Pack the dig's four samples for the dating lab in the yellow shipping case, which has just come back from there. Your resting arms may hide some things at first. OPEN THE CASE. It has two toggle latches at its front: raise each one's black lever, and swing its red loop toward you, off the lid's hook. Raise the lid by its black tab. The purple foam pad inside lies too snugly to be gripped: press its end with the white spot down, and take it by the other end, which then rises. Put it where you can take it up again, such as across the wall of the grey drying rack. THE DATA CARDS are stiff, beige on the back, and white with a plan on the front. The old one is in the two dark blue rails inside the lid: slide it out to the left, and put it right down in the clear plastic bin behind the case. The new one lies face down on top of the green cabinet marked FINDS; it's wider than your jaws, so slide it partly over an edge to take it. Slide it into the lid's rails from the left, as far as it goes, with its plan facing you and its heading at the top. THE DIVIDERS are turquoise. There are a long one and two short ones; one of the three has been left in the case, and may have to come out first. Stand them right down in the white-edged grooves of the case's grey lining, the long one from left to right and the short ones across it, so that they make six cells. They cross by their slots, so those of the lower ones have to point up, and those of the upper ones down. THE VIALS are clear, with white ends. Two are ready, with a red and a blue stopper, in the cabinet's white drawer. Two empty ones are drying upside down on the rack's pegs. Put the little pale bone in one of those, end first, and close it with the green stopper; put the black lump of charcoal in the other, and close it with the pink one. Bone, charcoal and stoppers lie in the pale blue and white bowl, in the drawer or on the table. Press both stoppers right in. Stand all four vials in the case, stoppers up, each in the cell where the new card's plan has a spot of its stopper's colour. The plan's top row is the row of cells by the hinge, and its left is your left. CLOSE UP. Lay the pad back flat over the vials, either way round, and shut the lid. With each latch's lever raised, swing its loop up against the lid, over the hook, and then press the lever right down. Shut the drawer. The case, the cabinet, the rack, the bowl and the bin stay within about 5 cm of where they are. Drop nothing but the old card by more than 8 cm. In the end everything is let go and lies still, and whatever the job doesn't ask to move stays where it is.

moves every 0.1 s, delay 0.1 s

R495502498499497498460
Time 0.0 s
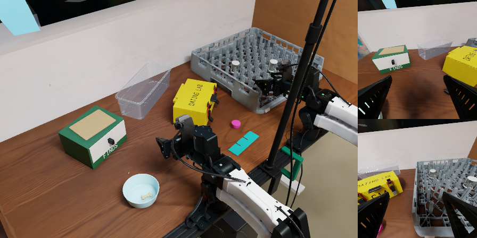C542 R587681515437516576578509562097 L491684438438517577578506562096

R489503495498494496460
R477509493495488489460
R468511491492483483478
R453513495489477477489
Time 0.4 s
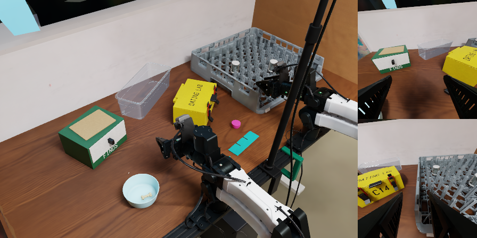C542 R583688514434531569574507567037 L491684438438517577578506562096

R440509500488471476500
R427514500490466478500
R419517496493462482500
R430528500495467484500
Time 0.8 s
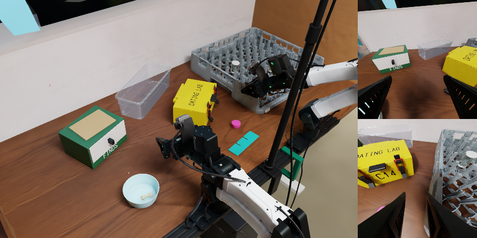C542 R563699514433563539552502585037 L491684438438517577578506562096

R444536509497473485500
R460528511500482492500
R469516508502488498500
R477500504503492503500
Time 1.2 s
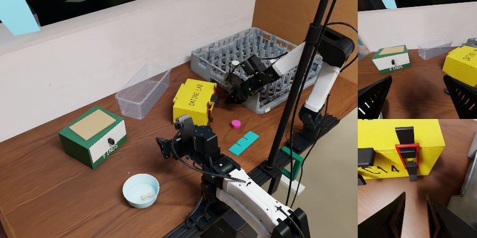C542 R551712517437575523535501594037 L491684438438517577578506562096

R483493503503495504500
R487491502502496503500
R488491501502496503500
R488492501501496503500
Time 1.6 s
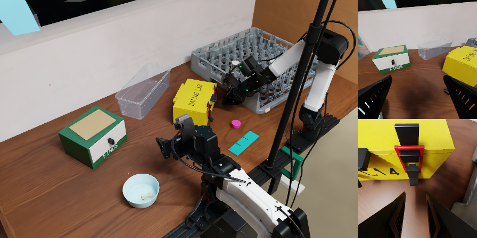C542 R549713517437574523533500594037 L491684438438517577578506562096

R489492501501497503500
R491494501501497502500
R495497500
R497498500
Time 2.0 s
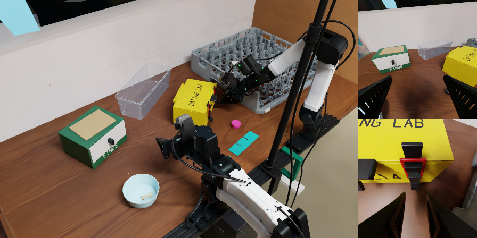C542 R547711518434572522531499595037 L491684438438517577578506562096

hold
hold
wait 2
R494504502
R488507503
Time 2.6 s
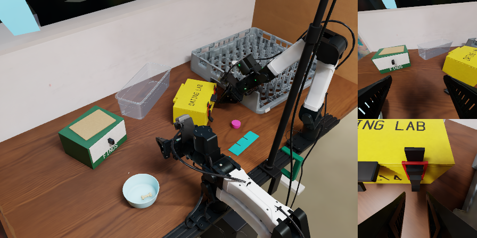C542 R546711518434572521530499595037 L491685438438517577578506562096

R485510503500499500500
R485510504
R491507504
R496503503
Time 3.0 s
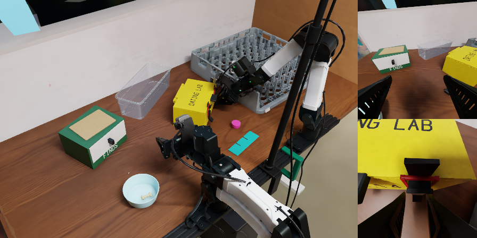C542 R541714518433572519527499596037 L491685438438517577578506562096

R500501502
R501500502
R501500502500502500476
R501501502500502500476
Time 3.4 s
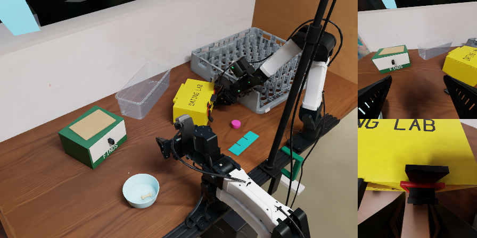C542 R540714518433572520527499596025 L491685438438517577578506562096

R501501502499502500488
R501501499500500500494
R502500499500499497494
R502500499499499494494
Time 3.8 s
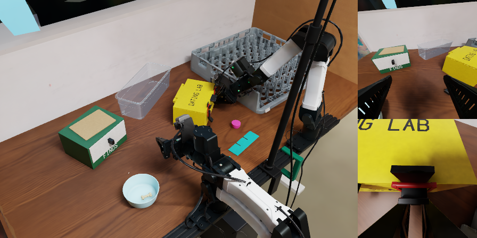C542 R541714519434572520529500596019 L491685438438517577578506562096

R505499499496499485504
R507498498495499478500
R508496498494499472500
R508494498493499469500
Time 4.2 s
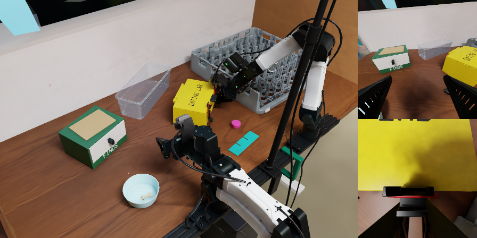C542 R542714518449585515530501595019 L491685438438517577578506562096

R506492499494499471500
R504491500495498474500
R502492501497498481500
R500493501499498488500
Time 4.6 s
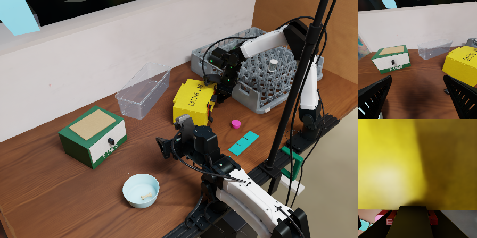C542 R546712517485599503530501595019 L491685438438517577578506562096

R499495501501498494500
R499496501502498498500
R498496501502498499516
R498496501502498499516
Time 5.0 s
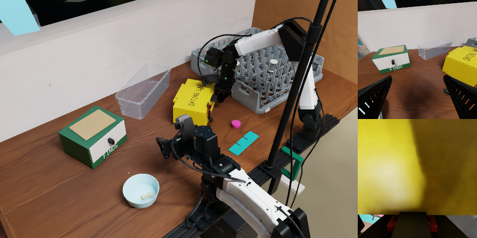C542 R545712517489599502530501595024 L491685438438517577578506562096

R499497501502498502510
R505501501502499504500
R506502500504500513500
R508501499506500520500
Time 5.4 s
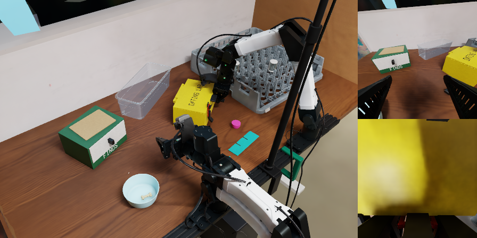C542 R543711518485599506528499596033 L491685438438517577578506562096

R509497496507499527500
R512497494506499531500
R514498492504499529500
R515502489502499526500
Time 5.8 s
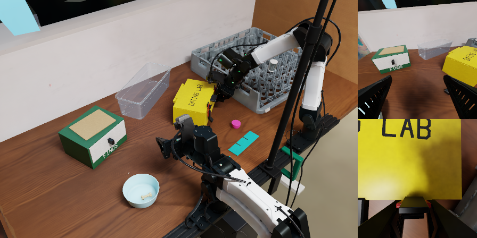C542 R542710519448583520529495596034 L491685438438517577578506562096

R513503490500499519500
R512504490498499512500
R510503492497499507500
R508501493497499504500
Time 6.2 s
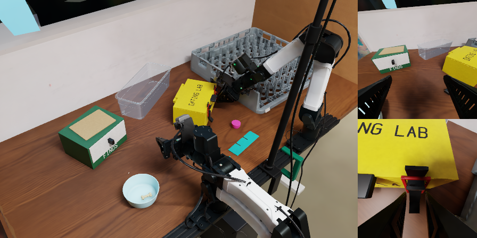C542 R543711518435573522528496596034 L491685438438517577578506562096

R508500495497500502500
R507499496497501502500
R507499497498501502479
R507499497498501502479
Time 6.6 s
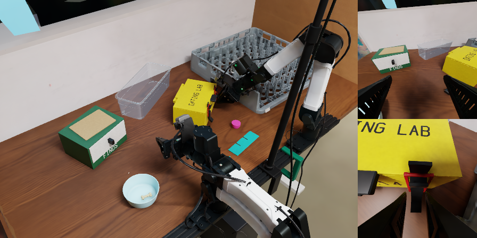C542 R544711517434572521527498596024 L491685438438517577578506562096

R505499498498501501489
R504499497499499500494
R504498497499499496494
R504497497498499492494
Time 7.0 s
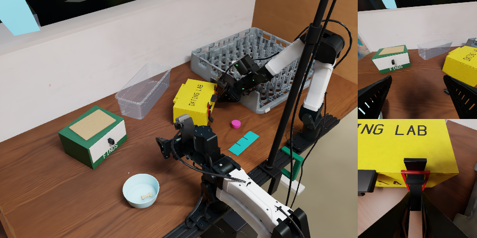C542 R545711517434573520530500596019 L491685438438517577578506562096

R503494499496498483504
R501491501495498475500
R498488503494499468500
R492486505493499466500
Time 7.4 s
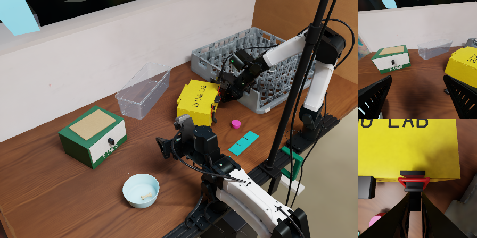C542 R550709515459591511530502595019 L491685438438517577578506562096

R488485506494498468500
R485484508495498471500
R484486508498498480500
R482487508500498488500
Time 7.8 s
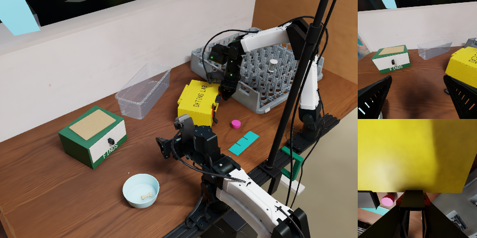C542 R551706515498600499530502595019 L491685438438517577578506562096

R483491506502499496500
R485495505503499499500
R488497504503499500516
R488497503503499501516
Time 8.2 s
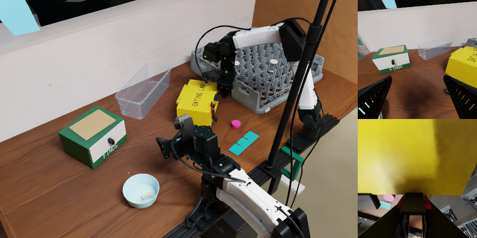C542 R550704516502600498529501596024 L491685438438517577578506562096

R488490503504499505514
R490486503504500509505
R486476505506500515500
R485468503506500518500
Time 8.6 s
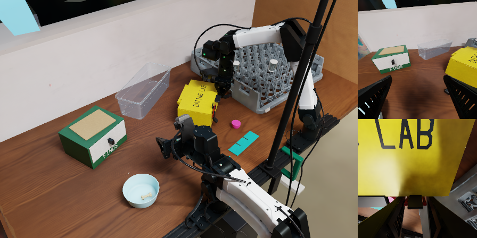C542 R546702517496600502528499596038 L491685438438517577578506562096

R482475502504500513500
R478485503501500509500
R485495502500500504500
R488498502
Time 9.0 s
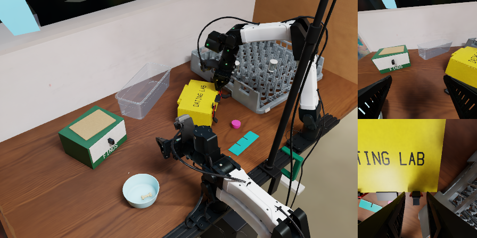C542 R542694519482598507528498596038 L491685438438517577578506562096

R493503501
R494503501
R494503501
R494503501
R494503501
R496503500
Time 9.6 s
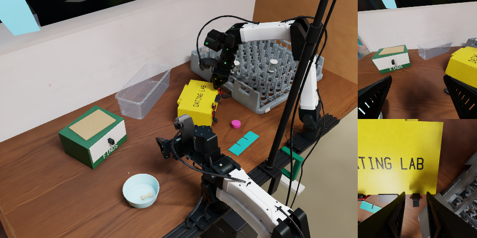C542 R540694519481598507528499596038 L491685438438517577578506562096

R498501500
hold
hold
hold
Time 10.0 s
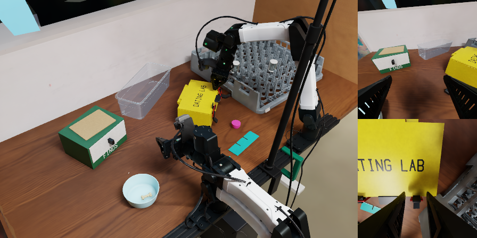C542 R539694519481598507528499596038 L491685438438517577578506562096

hold
R504505499
R507509498
R513514496499500498500
R520518494498500497500
R516511495
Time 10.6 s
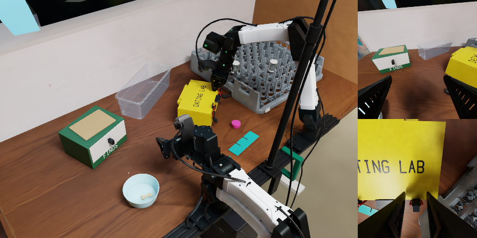C542 R539697519479598507528499596038 L491685438438517577578506562096

R514507495
R513507495498500497500
R513507495498500497500
R513507495498500497495
R513507495498500497495
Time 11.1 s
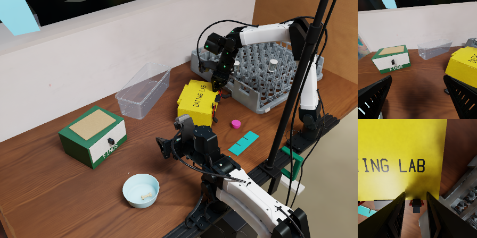C542 R540697519478597508528499596036 L491685438438517577578506562096

R512507496498500496495
R511506498498500496495
R509506498499500496495
R508506498499500497495
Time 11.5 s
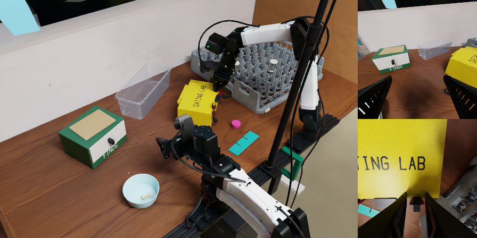C542 R541697519478597507529499596030 L491685438438517577578506562096

R507503497499499497495
R505500497499499497495
R505500497500499501495
R506499497501499504495
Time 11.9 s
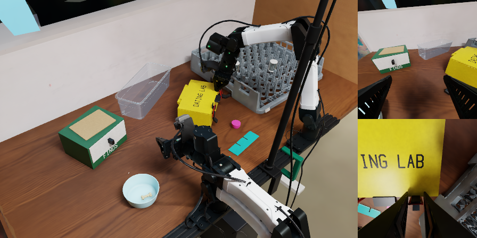C542 R541697519478597508529499596027 L491685438438517577578506562096

R510499495504499514495
R513499494506499522509
R516500493506499526500
R517501493506498526500
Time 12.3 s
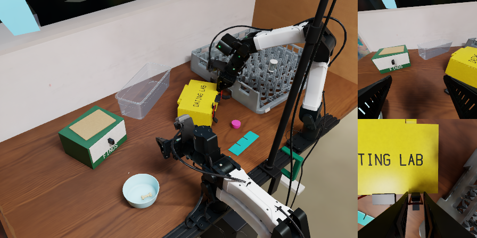C542 R544696518455588516530498596027 L491685438438517577578506562096

R514502494504498519500
R511504494502498513500
R505502496500498506500
R502501497
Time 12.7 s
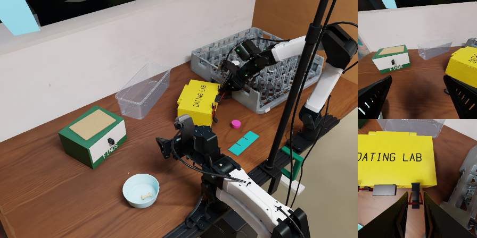C542 R548697517439577520529499596027 L491685438438517577578506562096

R499500499
R498499499
R498499499
R498499499
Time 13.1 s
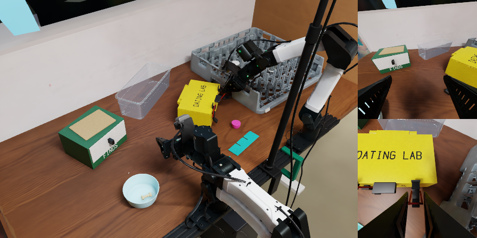C542 R548697517439577519529499596027 L491685438438517577578506562096

R498499499
R498499499
R498499499
R498499499
R498499499
R498499499
R498499499
R498499499
R498499500
hold
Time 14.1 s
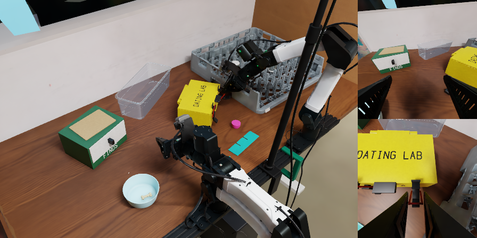C542 R548697517438576519528500596027 L491685438438517577578506562096

hold
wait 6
R499498501
R499498501
R500496500501501504500
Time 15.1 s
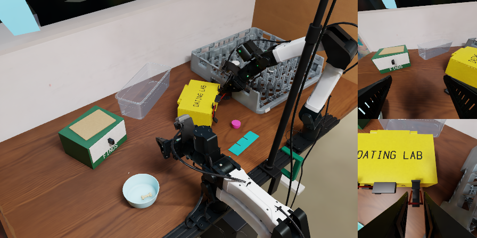C542 R548697517438577518528500596027 L491685438438517577578506562096

R501494500502501506500
R502493499503500509500
R503491499503500510500
R502491498502500508500
R501491498502500506500
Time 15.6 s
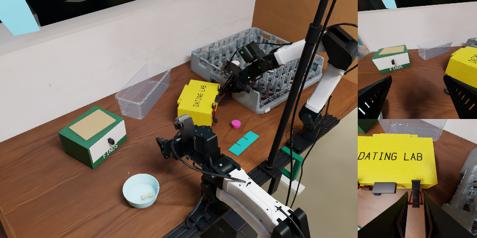C542 R548697517434572519528500596027 L491685438438517577578506562096

R501491498502501505500
R501491498502501504500
R501491499501501504500
R502491499501501504500
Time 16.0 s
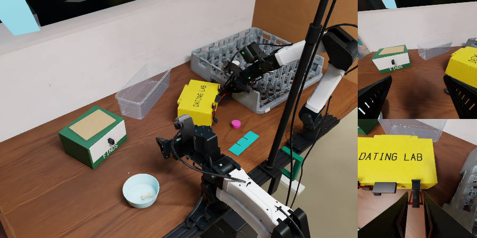C542 R548697517433571519528500596027 L491685438438517577578506562096

R501491499501501503500
R500491500502500503500
R499492502
R498493502
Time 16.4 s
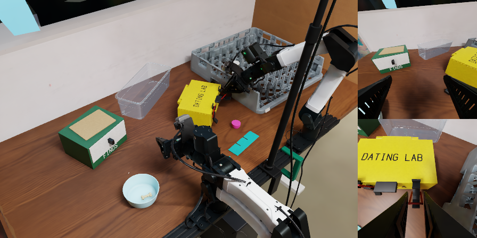C542 R549697516432571520528501596027 L491685438438517577578506562096

R498494502
R498495502
R498496502
R498497502
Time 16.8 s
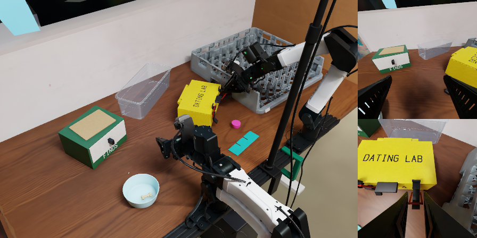C542 R549696516431570520528500596027 L491685438438517577578506562096

R499498502
R499498501
hold
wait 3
R499499501500500500516
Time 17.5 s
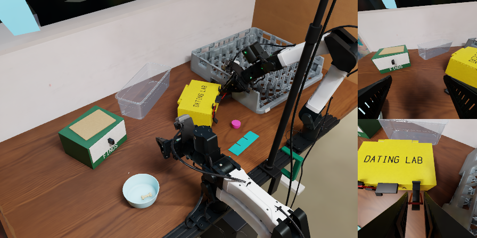C542 R549695516431569520528500596027 L491685438438517577578506562096

R500499502500500500516
R505498500499501498508
R511498499499501496500
R509490485494500494495
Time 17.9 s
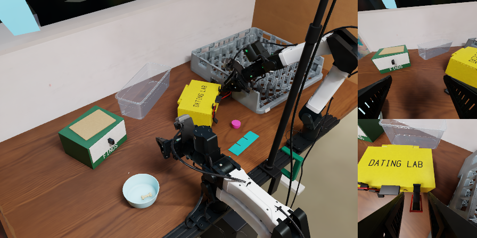C542 R549693515429568520527500596042 L491685438438517577578506562096

R505483474491498493495
R501505458492495488500
R499530445495493483500
R500557444502497484500
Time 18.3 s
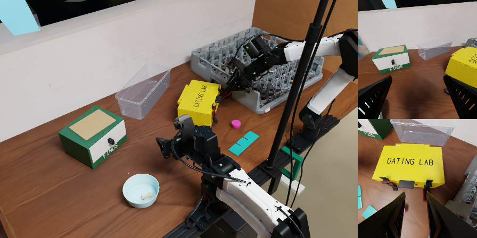C542 R548689501433574508518505598038 L491685438438517577578506562096

R503572450509502488500
R504564465507513499500
R503548480502521509500
R503538499499522506500
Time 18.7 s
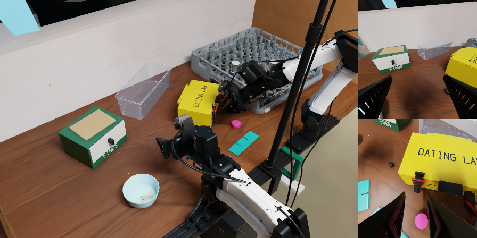C542 R540699484424564512514499599038 L491685438438517577578506562096

R506542509497518496500
R510539512498513490500
R513530509500509491500
R513522507501506493500
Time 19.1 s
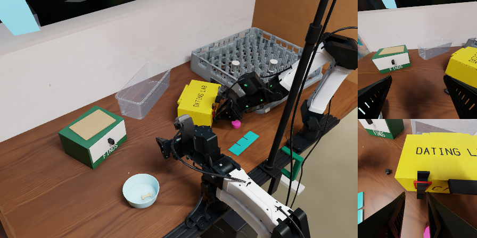C542 R539705484424563518525503597038 L491685438438517577578506562096

R513521506501505493500
R514522505501505492500
R514522505501505492500
R512519504501504493500
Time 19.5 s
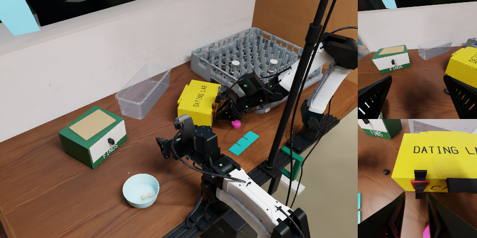C542 R540706485426564520527502596038 L491685438438517577578506562096

R508513502500502495500
R505507501500501497500
R503504500
R501502499
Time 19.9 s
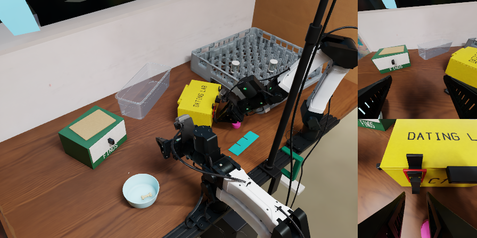C542 R542709486428566522530500596038 L491685438438517577578506562096

hold
hold
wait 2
R495505501
R490510503500499500500
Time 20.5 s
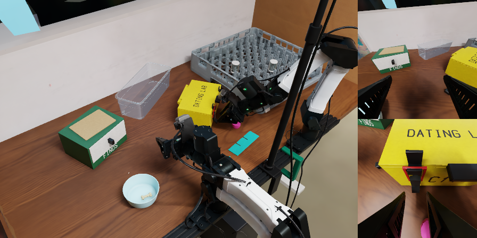C542 R542711486429568522530500596038 L491685438438517577578506562096

R486512504
R483510505501498502500
R485501503501497503500
R487495503501497504500
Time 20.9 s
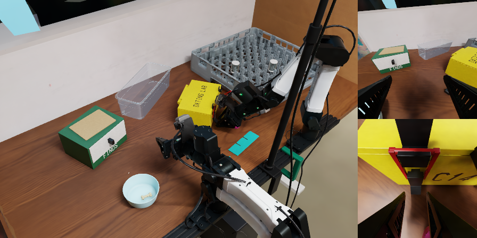C542 R540718486432570521529500596038 L491685438438517577578506562096

R487488503501498505500
R488489503501498504500
R489490503500498504475
R489490503500498504475
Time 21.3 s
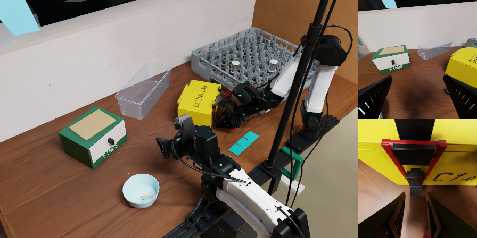C542 R540717486431569521529499596025 L491685438438517577578506562096

R491491502500498503488
R491492502501499503494
R492491502500499500494
R493491501499499496494
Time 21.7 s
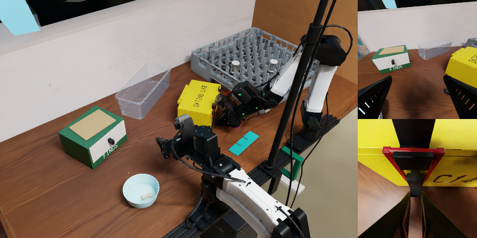C542 R539717487431570521529500596019 L491685438438517577578506562096

R495490500496499487504
R499489499494499480500
R499487499492499474500
R498486499491499471500
